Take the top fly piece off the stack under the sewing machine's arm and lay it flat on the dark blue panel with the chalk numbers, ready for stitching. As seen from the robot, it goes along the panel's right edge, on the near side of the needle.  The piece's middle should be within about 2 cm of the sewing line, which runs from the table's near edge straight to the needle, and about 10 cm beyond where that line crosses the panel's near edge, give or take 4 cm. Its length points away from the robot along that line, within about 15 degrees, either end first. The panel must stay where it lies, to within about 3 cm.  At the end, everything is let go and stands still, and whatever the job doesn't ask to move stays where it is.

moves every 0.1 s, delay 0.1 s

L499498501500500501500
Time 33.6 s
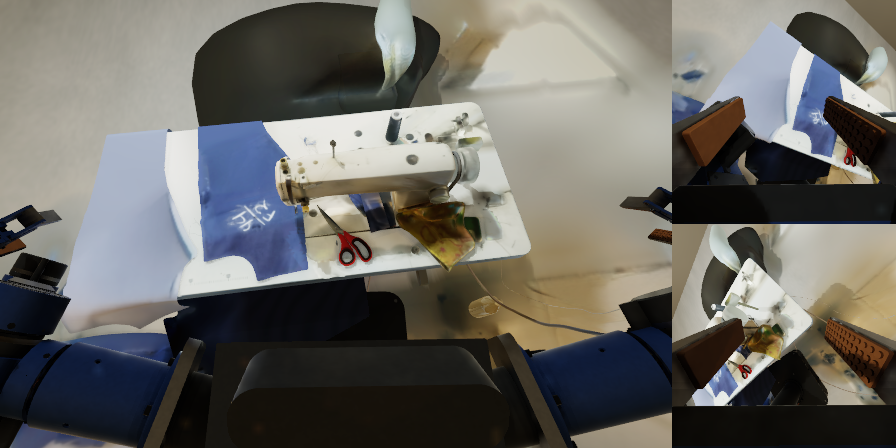C568 R631636309490585553574541447076 L370636303498583556582469549075

L496494503500500505500
L494489507501500509500
L496484511501502512500
L502483515501505514500
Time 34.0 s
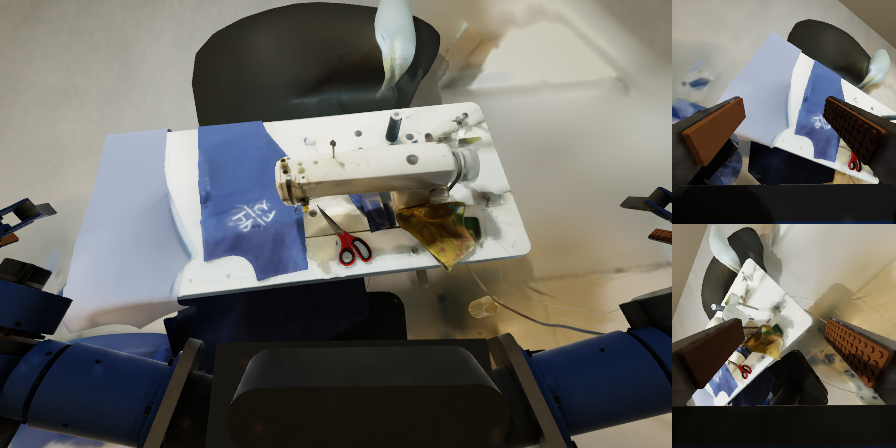C568 R631636309490585553574541447076 L369631307491581558585476547075

L511486517499507515500
L523494517496510514500
L535505514493513513500
L545518509490515510500
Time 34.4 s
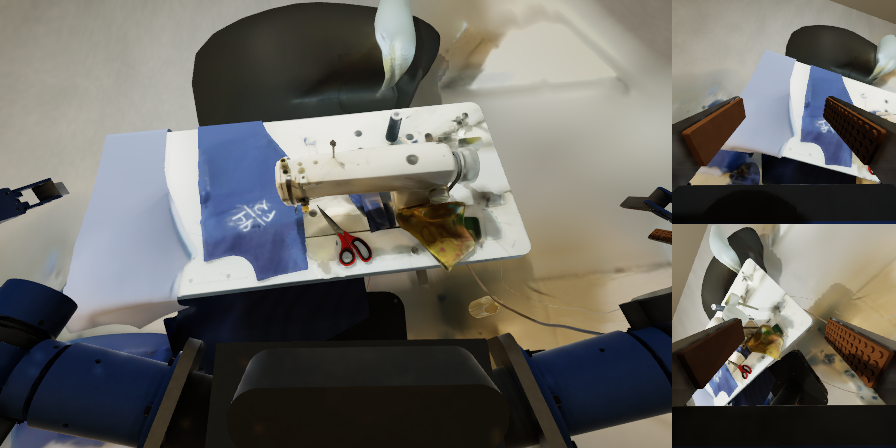C568 R631636309490585553574541447076 L379627315485580558594493534075

L552530501487516507500
L554540491484515504500
L550544481482513502500
L546543475483511499500
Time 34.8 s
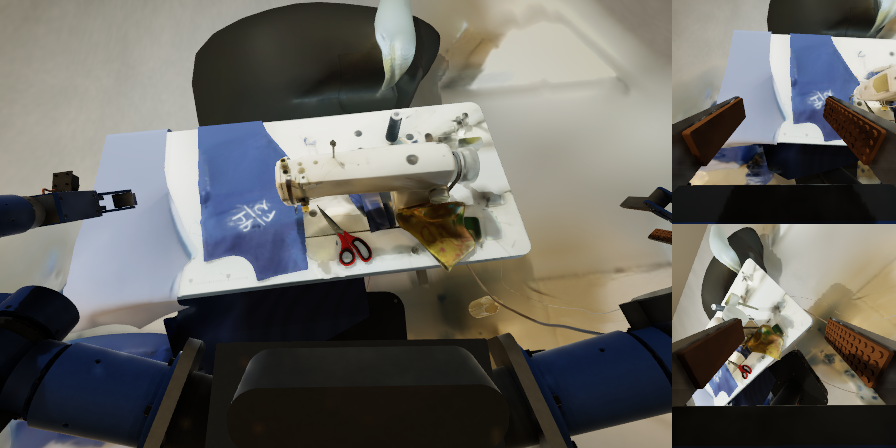C568 R631636309490585553574541447076 L403641314493590543599501513075

L538539472484509499500
L526530474487506499500
L515519482492503500500
L504508492497501501500
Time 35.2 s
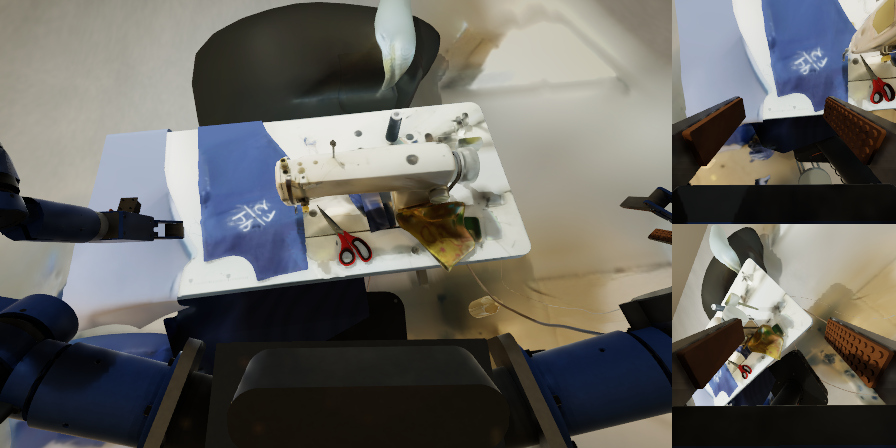C568 R631636309490585553574541447076 L416653305500596527600499505075

L499503497
L499502499
L499502499
L499502499
L499501499
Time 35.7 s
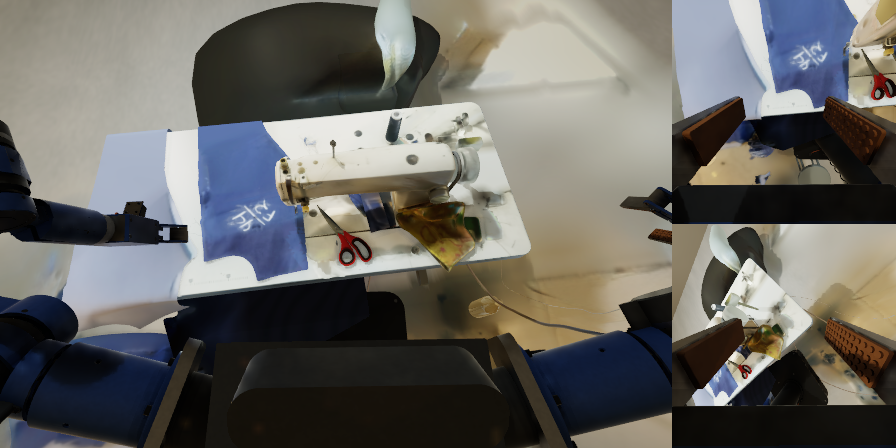C568 R631636309490585553574541447076 L416653305499596527600499505075

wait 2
L501500501
L503500504
L506500508501500501500
L509501512502500502500
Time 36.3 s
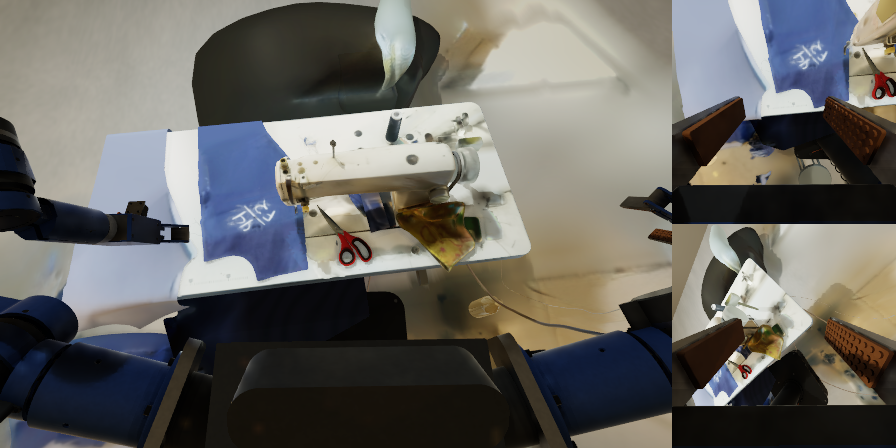C568 R631636309490585553574541447076 L417654306499596527600500504075

L514502515503501503500
L519503516503501503500
L524505515503502503500
L530507515504502503500
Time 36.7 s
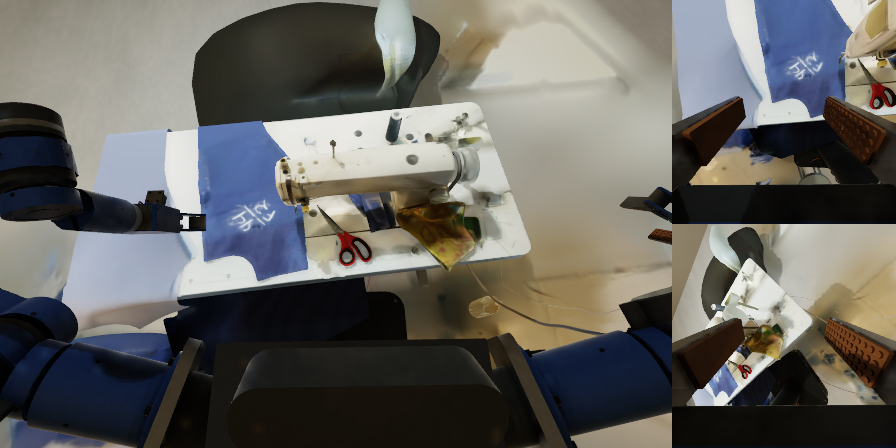C568 R631636309490585553574541447076 L425655313495595532600504504075

L535510513504503502500
L539514509503504501500
L543518505502504501500
L546521499502505501500
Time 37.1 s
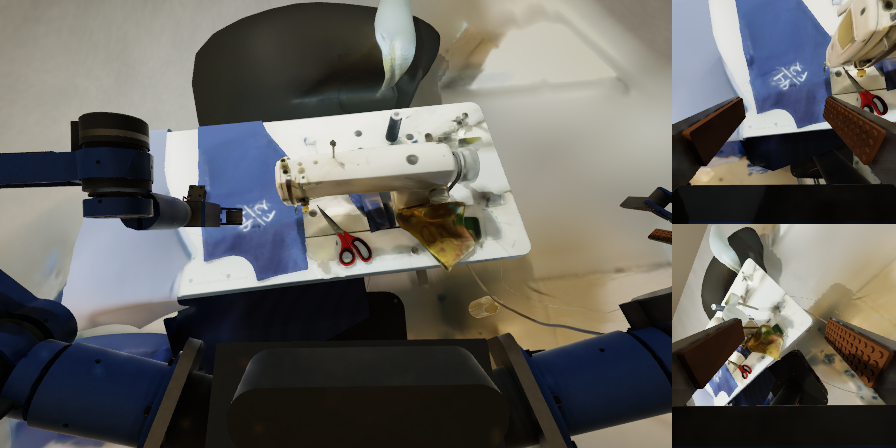C568 R631636309490585553574541447076 L441660319495593537600505501075

L549523494502505500500
L549525488501506499500
L546526484500506499500
L542526481499505499500
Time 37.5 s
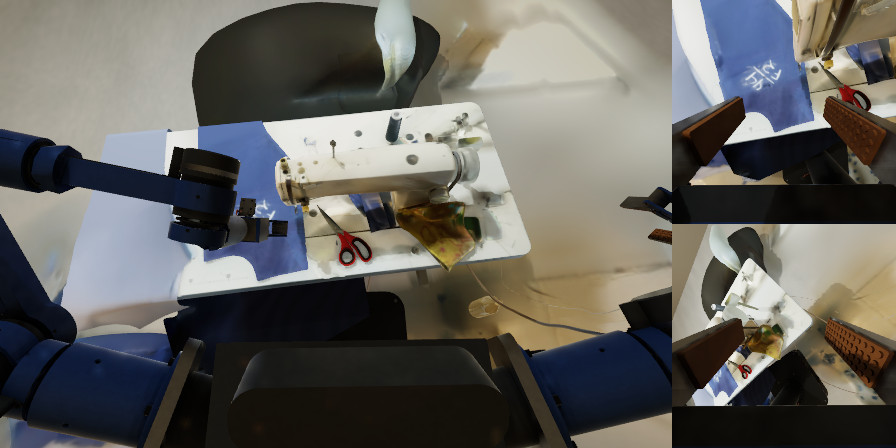C568 R631636309490585553574541447076 L462670315499592539600503494075

L538525478499505498500
L532522478499504498500
L525518480499504499500
L519514484499503499500
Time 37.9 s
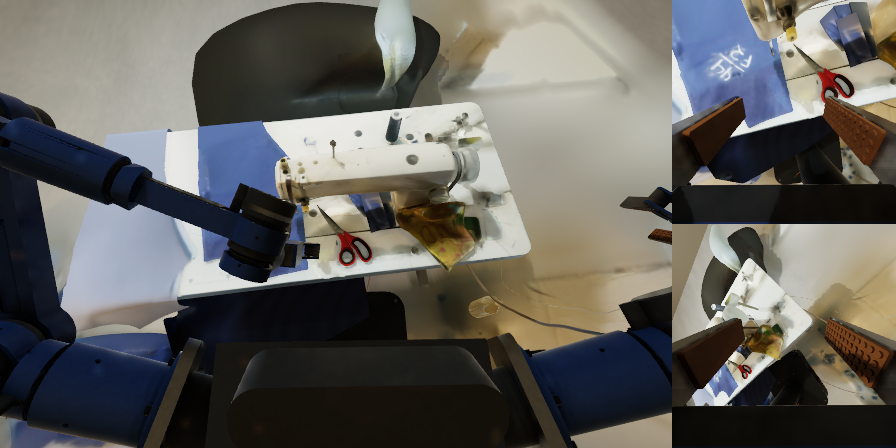C568 R631636309490585553574541447076 L476679308504592538599500488075

L511508490
L504503496
hold
hold
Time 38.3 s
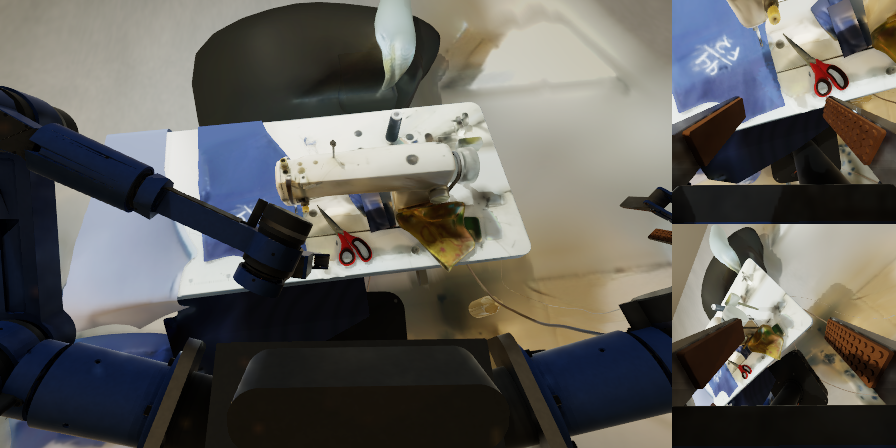C568 R631636309490585553574541447076 L479681305505593537599500487075

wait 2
L503501502
L511503508502499500500
L521506516503498500500
L531511521504498499500
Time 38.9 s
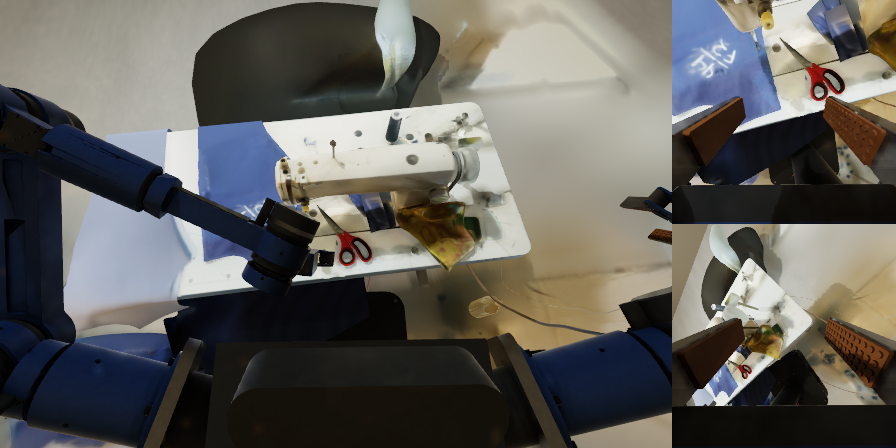C568 R631636309490585553574541447076 L484682309505592540599499489075

L538515524506497499500
L542518524506496500500
L544522523507496500500
L543525521508495499500
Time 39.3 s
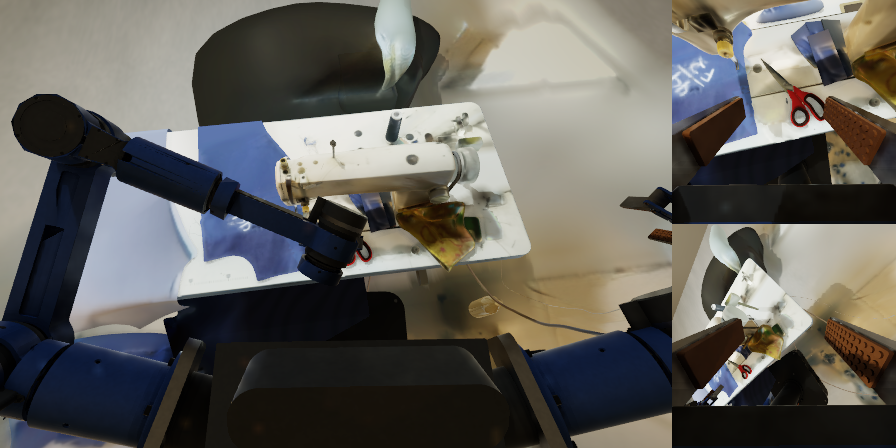C568 R631636309490585553574541447076 L501689321503587549600500494075

L541525517508494499500
L538526510507495500500
L534524505507495500500
L527522501507495500500
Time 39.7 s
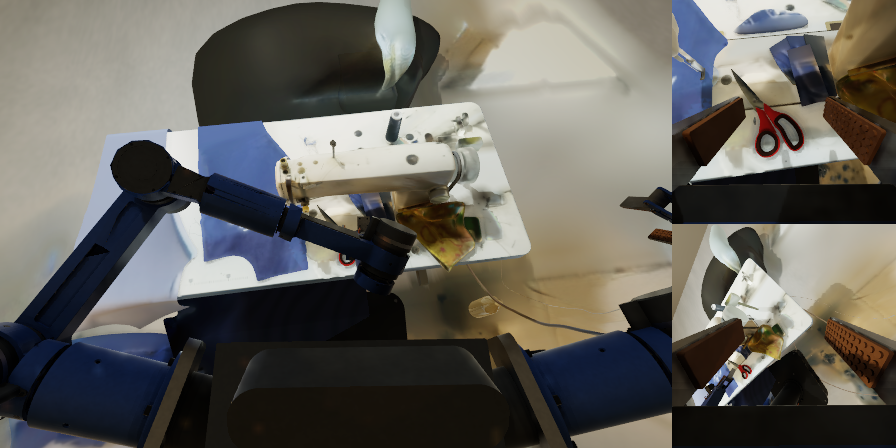C568 R631636309490585553574541447076 L517699328499580560600499503075

L522519498506496501500
L516515496505496501500
L511510495504497500500
L506506496
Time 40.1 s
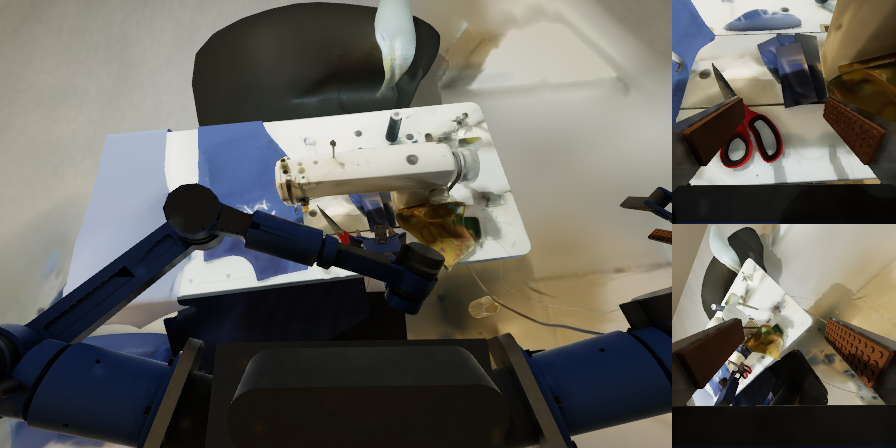C568 R631636309490585553574541447076 L524705328495575566600500509075

L502503498
hold
hold
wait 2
L499502505501498500460
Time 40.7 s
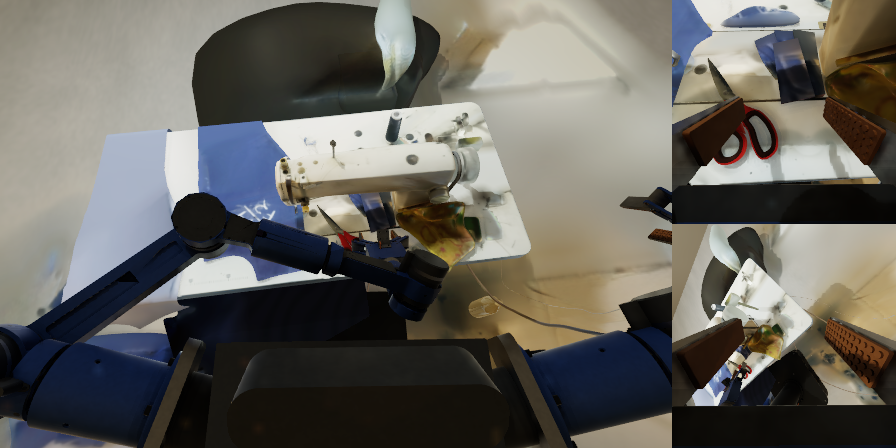C568 R631636309490585553574541447076 L525706327495575566600499509075

L498504511501496500460
L498505513501495501470
L498505512501495501489
L498507511501495500500
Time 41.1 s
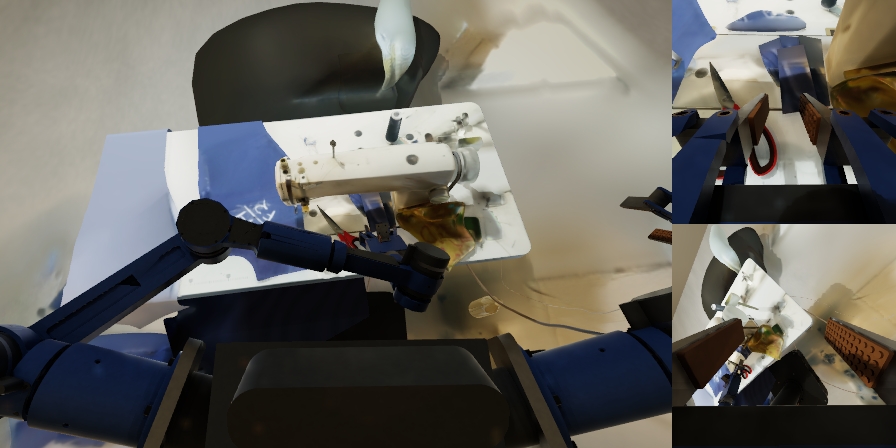C568 R631636309490585553574541447076 L523707333489574567599500516033

L498508510501495500500
L498509510501495500500
L499507508501496500500
L499506506
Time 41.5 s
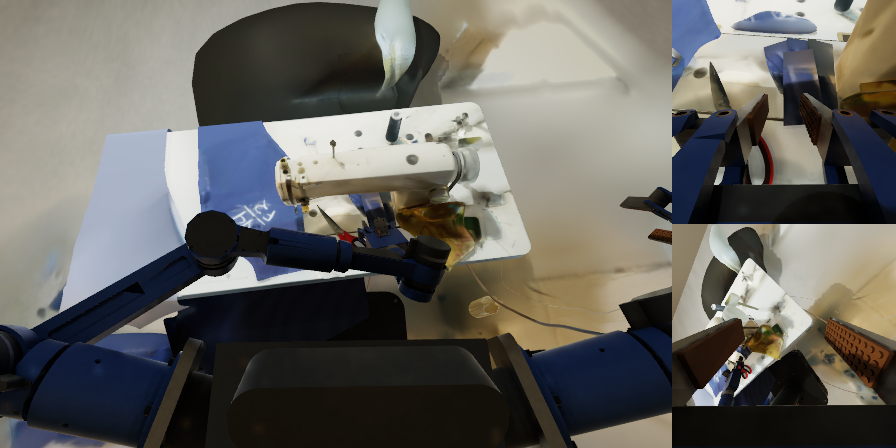C568 R631636309490585553574541447076 L522710337484572567597500523034

L498507507
L498507506
L499508504
L499508502
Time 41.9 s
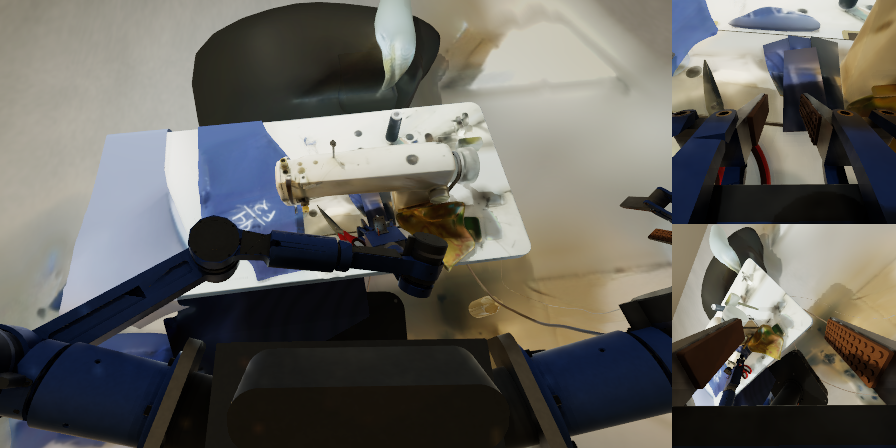C568 R631636309490585553574541447076 L522713340484572567597500524034

L500509500
L500507499
L500504498
L500502499500500500466
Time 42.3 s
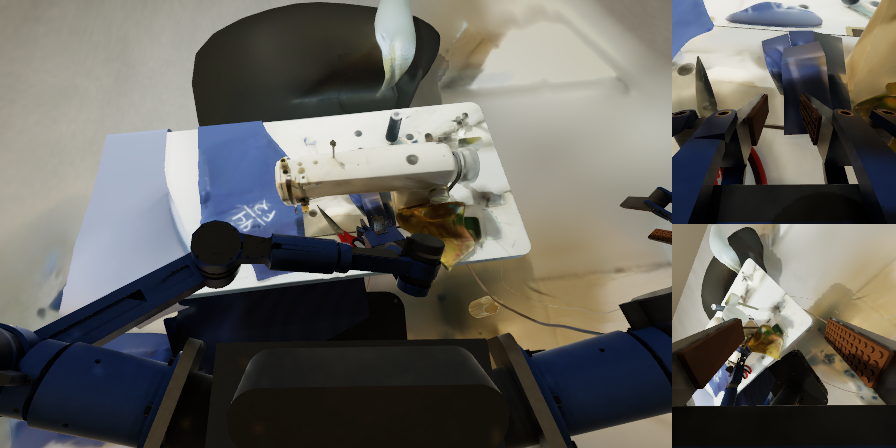C568 R631636309490585553574541447076 L522716340484572568597500524034

L500501500500500500466
L500501500500500500478
L500500500500500500493
L500500499500500500493
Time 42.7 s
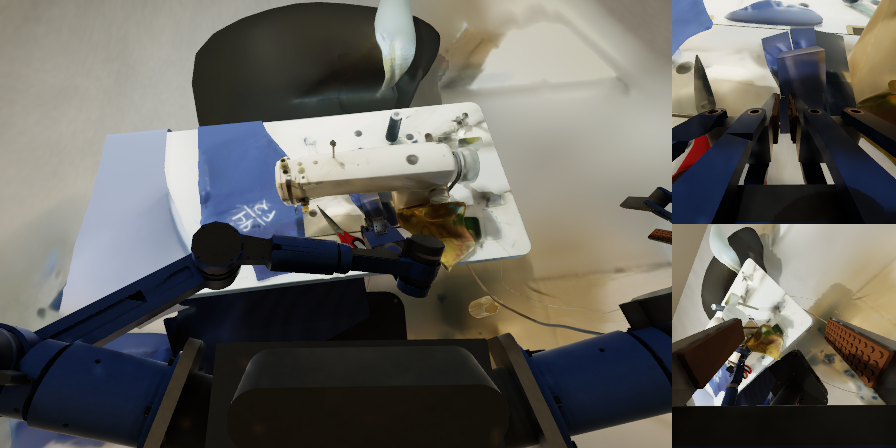C568 R631636309490585553574541447076 L522716340484572568597500524008

L500500500500500500493
L500495500
L499490499
L499488499
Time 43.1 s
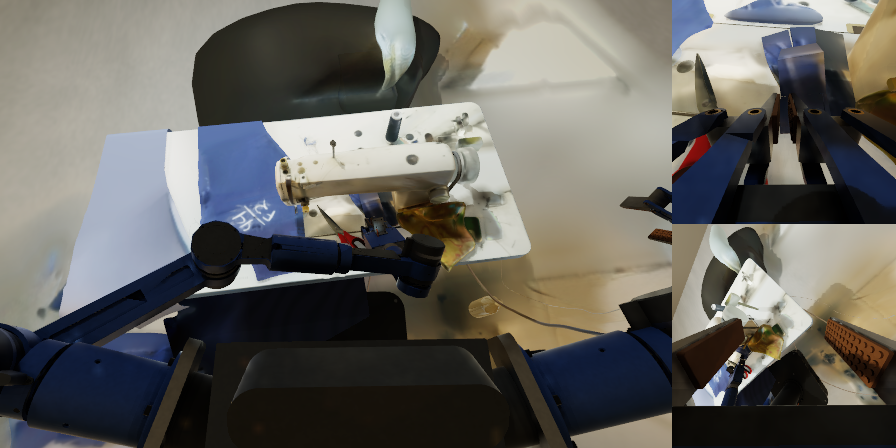C568 R631636309490585553574541447076 L522715339484572567597500523008

L499486500
L499490500
L498490499
L497488497
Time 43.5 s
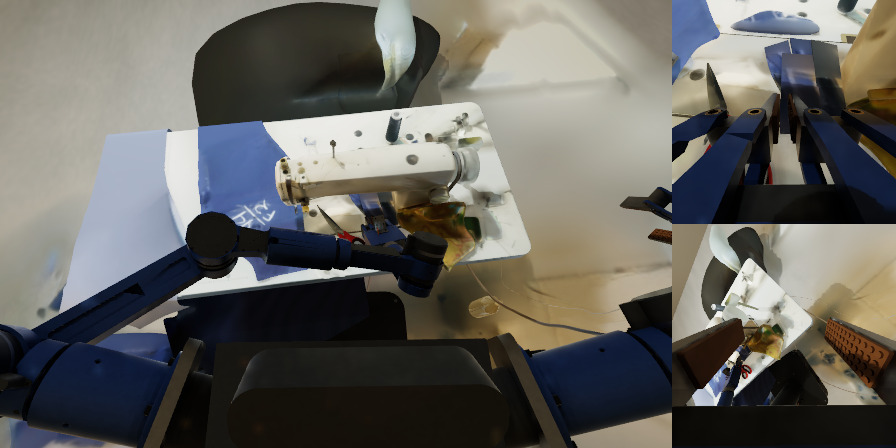C568 R631636309490585553574541447076 L521710338484572567597500523008

L498490498
L500496500
hold
hold
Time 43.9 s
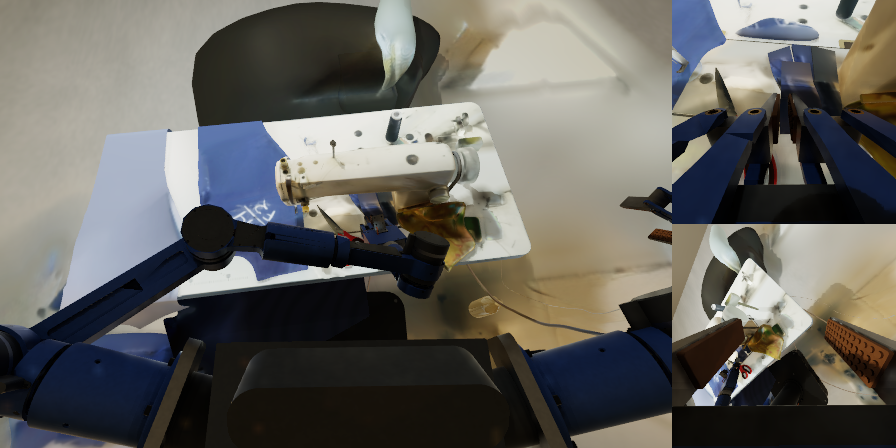C568 R631636309490585553574541447076 L521708338484572567597500523008

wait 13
L498494498498500500493
L497489497497500500493
L497486498497500499493
L497486497497500499493
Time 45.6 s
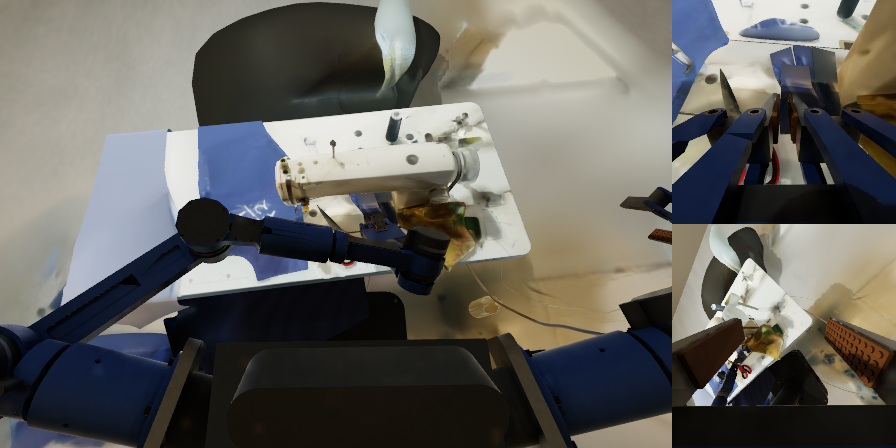C568 R631636309490585553574541447076 L520704336485575564597500523008

L498489499
L497490499498500499493
L496489497496500499493
L495486498496500499493
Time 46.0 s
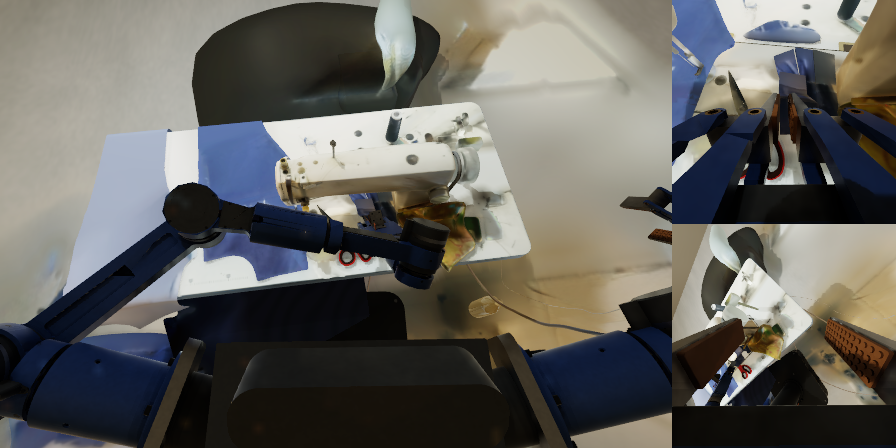C568 R631636309490585553574541447076 L518700335485578561597500524008

L495486498496500499493
L497491500
L496491499499500500493
L494489498498500500493
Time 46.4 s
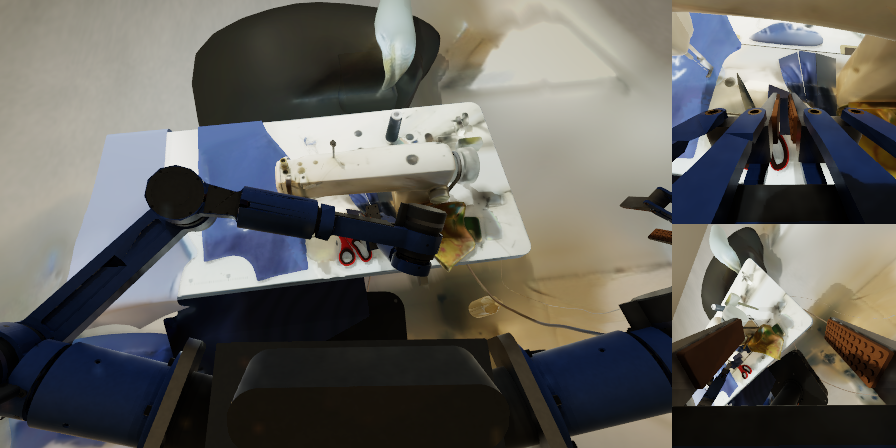C568 R631636309490585553574541447076 L517695334486581558597500523008

L494488498497501499493
L494487498
L495488499498500500493
L494490498497500500493
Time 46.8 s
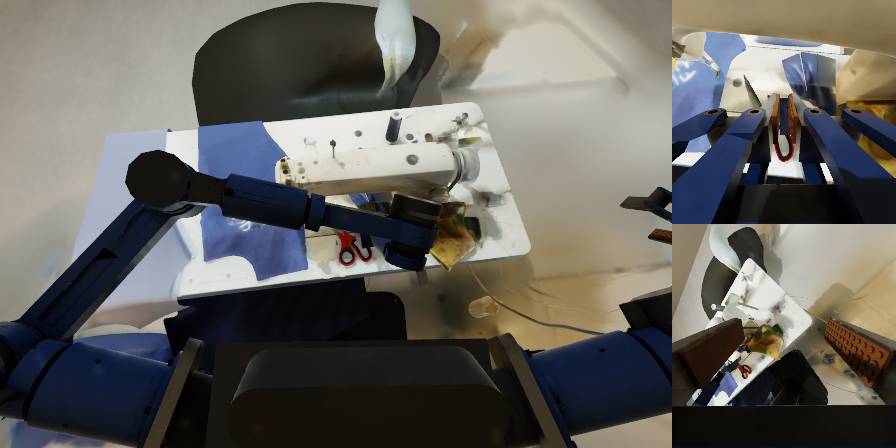C568 R631636309490585553574541447076 L514690332487583555597500523008

L491490498497500499493
L490489499497500499493
L491489499498500499493
L494493499
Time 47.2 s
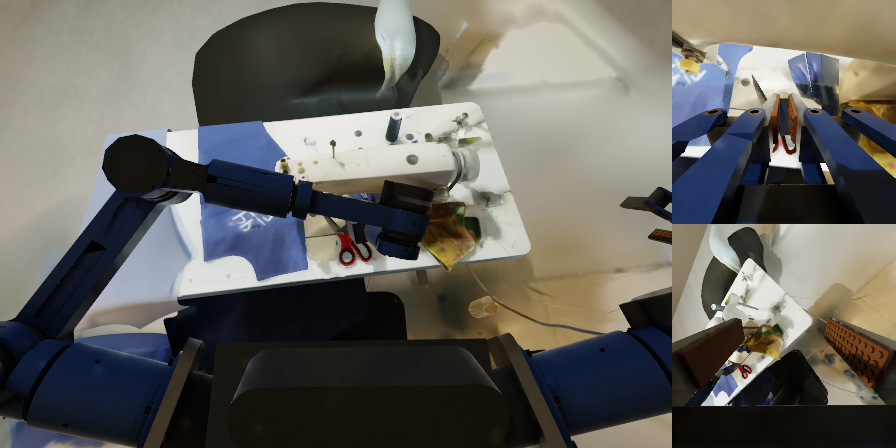C568 R631636309490585553574541447076 L510686331488585551597500522008

L492496500498501500493
L489497499
L487495499498500499493
L487495499498500499493
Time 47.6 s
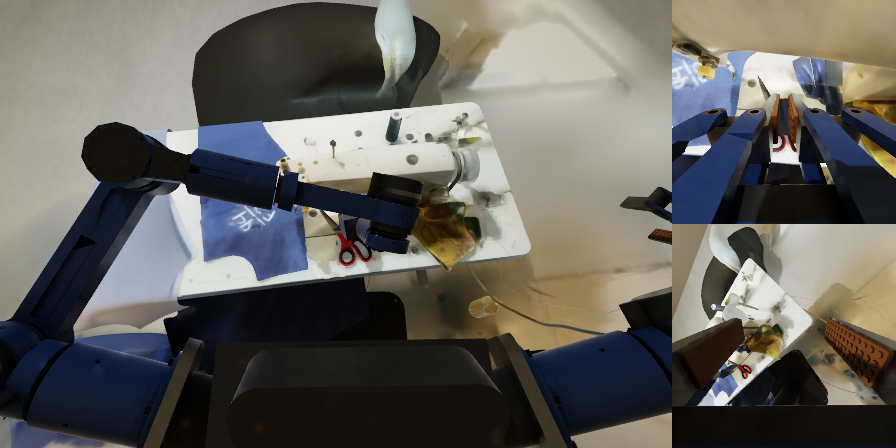C568 R631636309490585553574541447076 L506685331489587549598500521008

L486496500498500500493
L486498499498501500493
L486498499498501499493
L486498499498500499493
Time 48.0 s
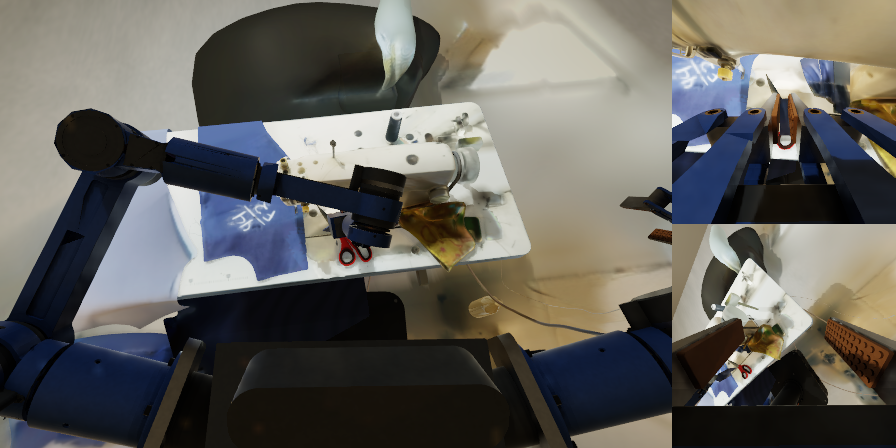C568 R631636309490585553574541447076 L500683330491588546598500520008

L490499500
L490501499498500500493
L488502499
L486501499498501500493
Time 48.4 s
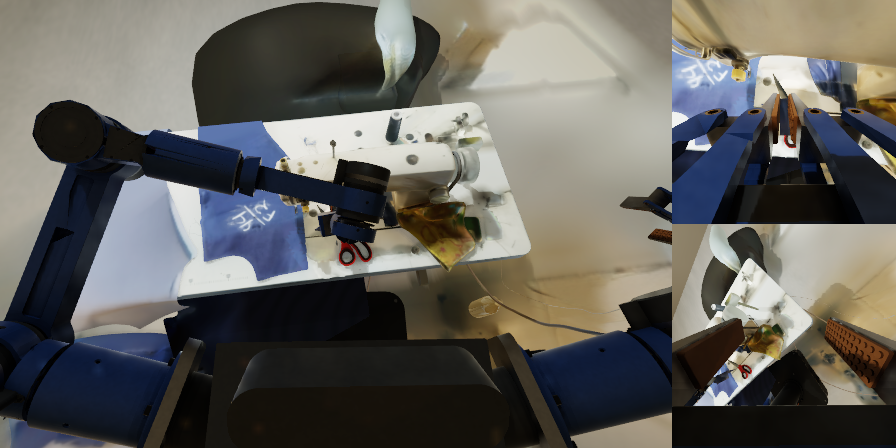C568 R631636309490585553574541447076 L496683329491589544598500520008

L486502499
L491501500
L492502499499500500493
L488503499498501499493
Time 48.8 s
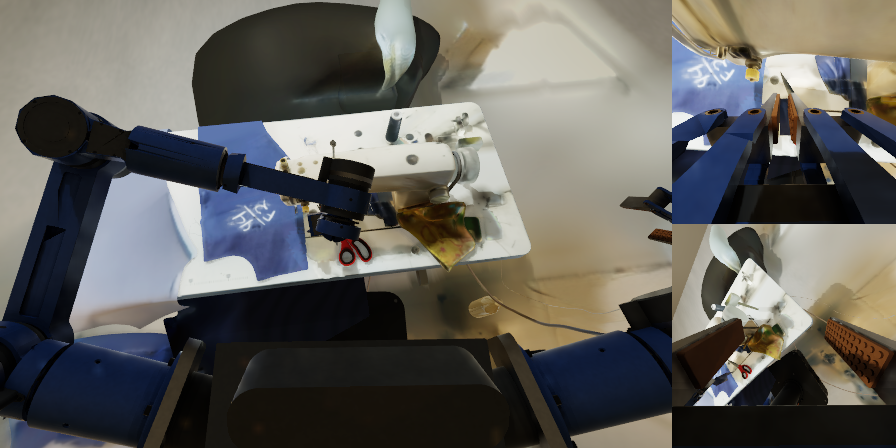C568 R631636309490585553574541447076 L491684329491590542598500519008

L487504499
L486504500498500500493
L492502500
L492502499
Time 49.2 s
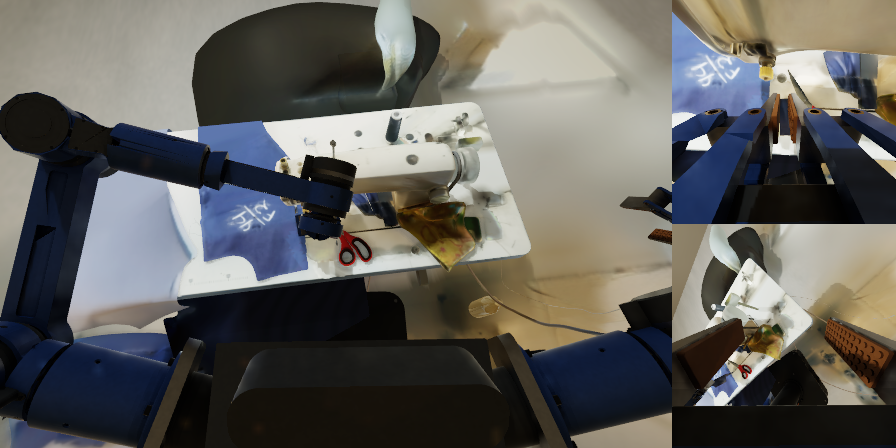C568 R631636309490585553574541447076 L486685329492591541598500519008

L488504499500501500493
L486504499
L487504499499501500493
L487505499
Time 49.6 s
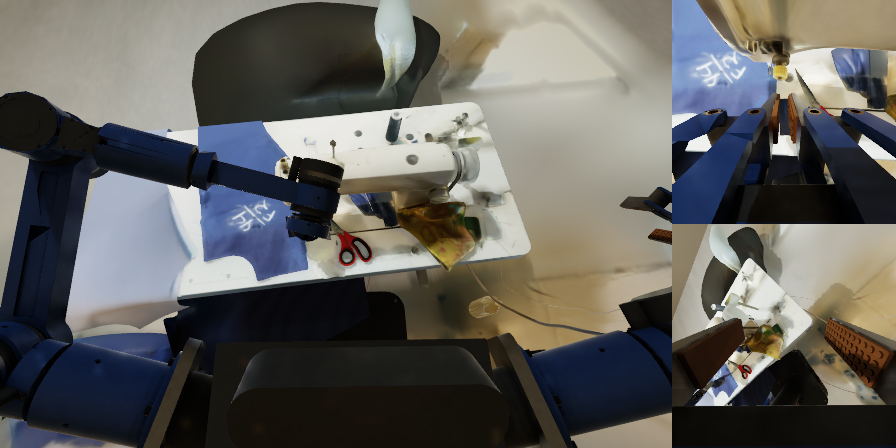C568 R631636309490585553574541447076 L481687328493591540598500517008

L488505499499501500493
L491504495
L491505492500502500493
L492506490
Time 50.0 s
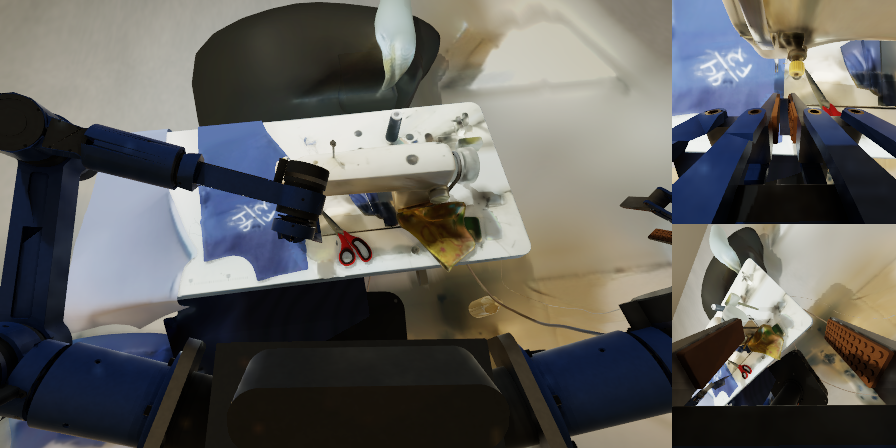C568 R631636309490585553574541447076 L477689326494592539599500515008

L495503494
L495502494
L493504491500501500493
L495503492
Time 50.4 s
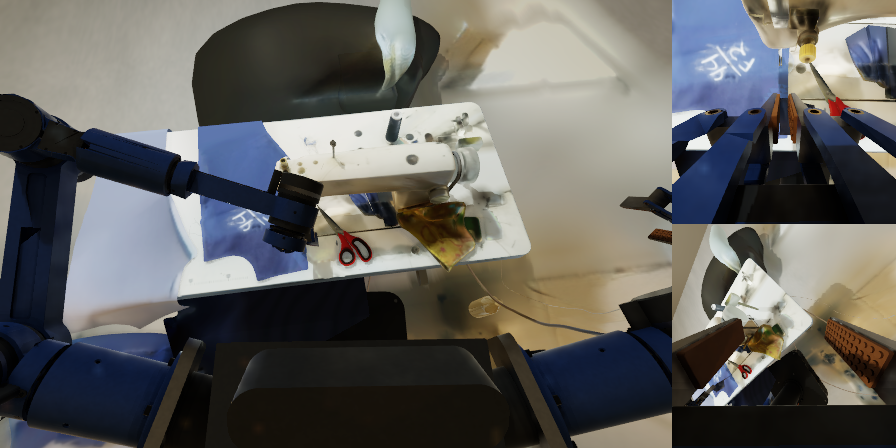C568 R631636309490585553574541447076 L474691322494592539599500514008

L495503492500501500493
L494504490
L495503492
L495503492500501500493
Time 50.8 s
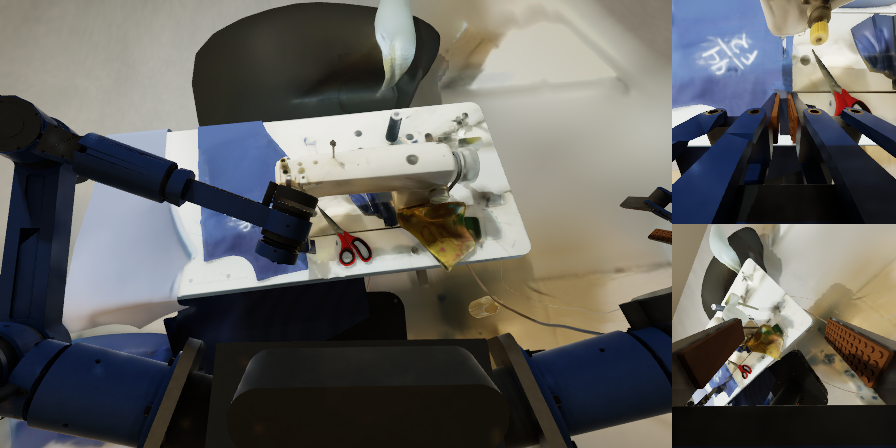C568 R631636309490585553574541447076 L473692319495592539599500513008

L494505490
L494505490
L495505491499501500493
L495506489
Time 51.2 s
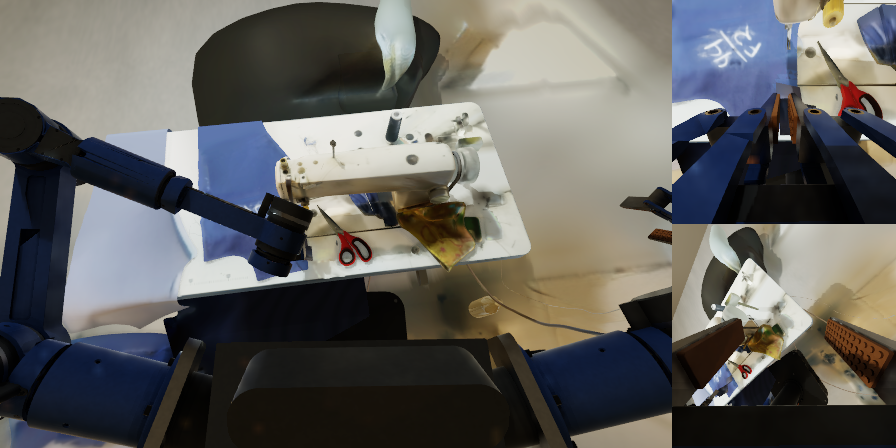C568 R631636309490585553574541447076 L470694315495592539599500512008

L495505491
L496506491
L496508490
L497508490
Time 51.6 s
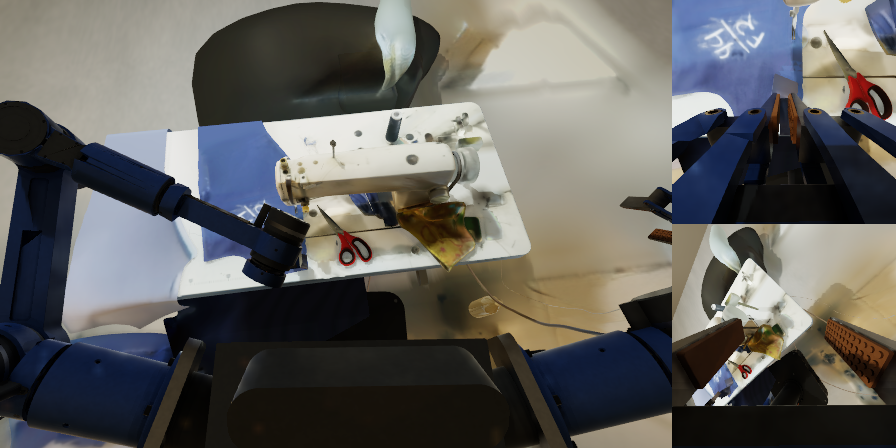C568 R631636309490585553574541447076 L468697311496592539599500512008

L498508491
L498510491
L498509492
L499509493
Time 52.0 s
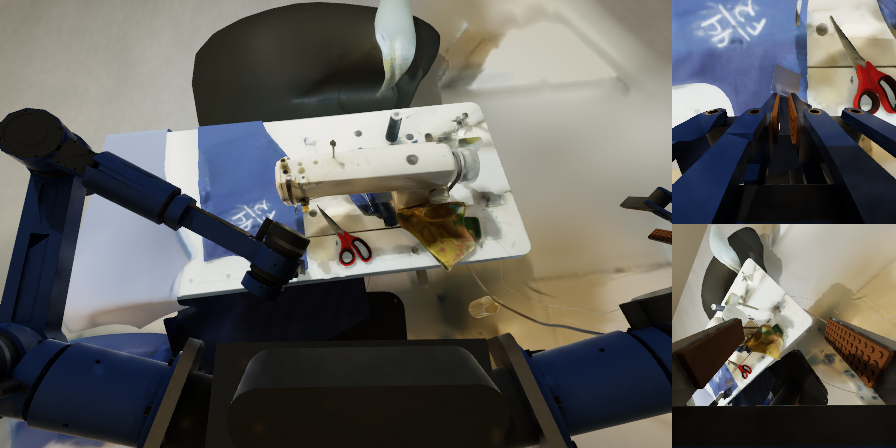C568 R631636309490585553574541447076 L468700308496592539599500512008

L500511494
L501513495
L501513496
L500513499501501500493
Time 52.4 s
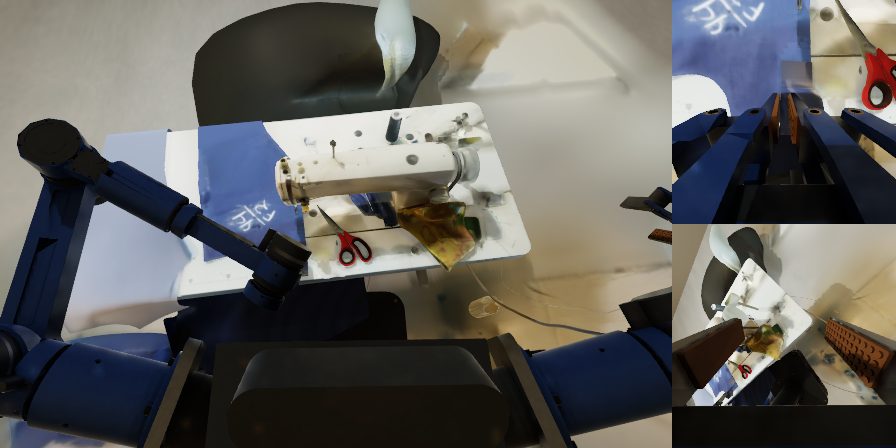C568 R631636309490585553574541447076 L468705305496592539599500511008

L499512502
L499511503
L499510505501499500493
L499506504
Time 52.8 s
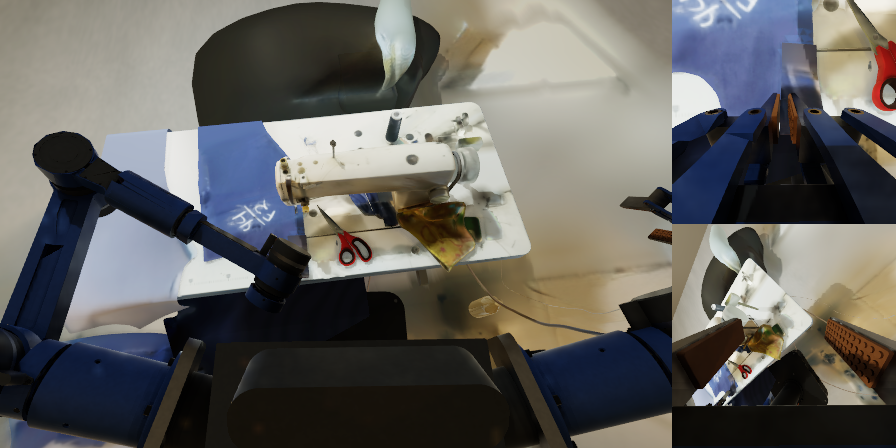C568 R631636309490585553574541447076 L467710307496591541599500511008

L500504504501500500493
L500503507503500500493
L499503507503500501493
L499502505
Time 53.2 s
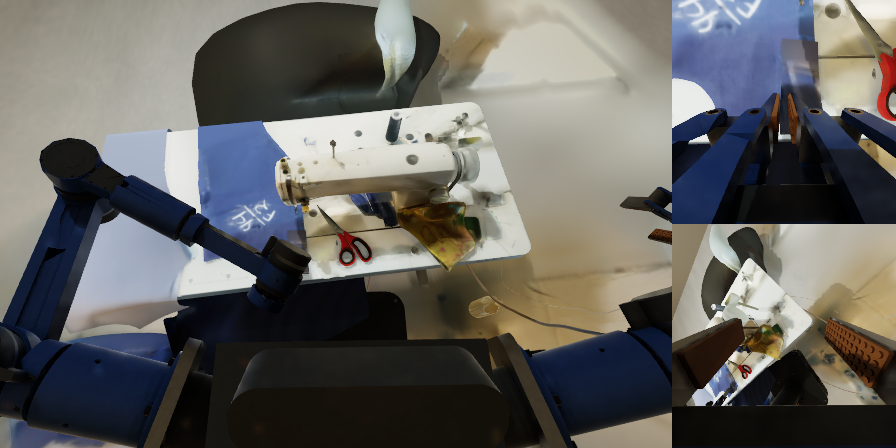C568 R631636309490585553574541447076 L467711310495590544599500511008

L499502505502500500493
L499502506
L500502505502500500493
L500501505
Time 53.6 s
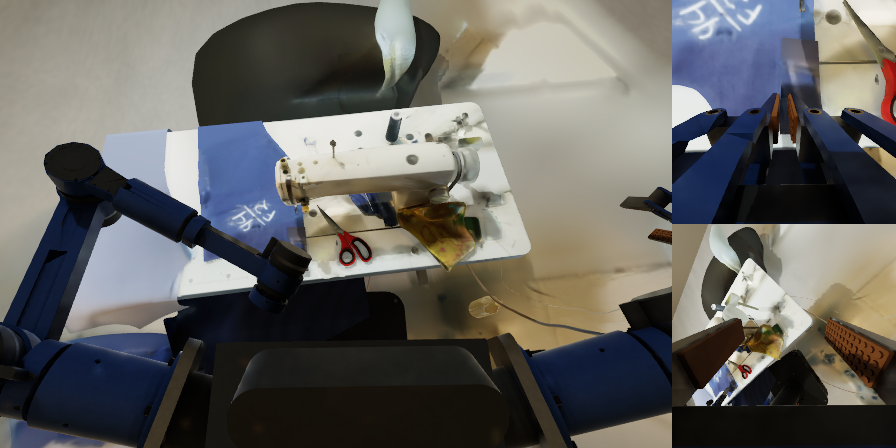C568 R631636309490585553574541447076 L467712313495588547599500511008

L500501504501500500493
L500501504502500500493
L500501503
hold
